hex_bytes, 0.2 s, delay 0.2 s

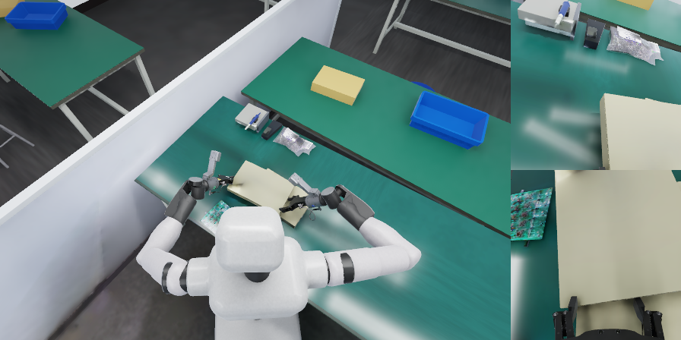R 149 1184 540, -63 75 21, 58 27 77, 70. L -116 1192 692, 52 65 56, 84 -28 -46, 0. Camera 1256, 0 85 53, 100 0 0

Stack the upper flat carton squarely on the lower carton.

7A18107AD7E881282F00080687D8407EC7F0824FFF
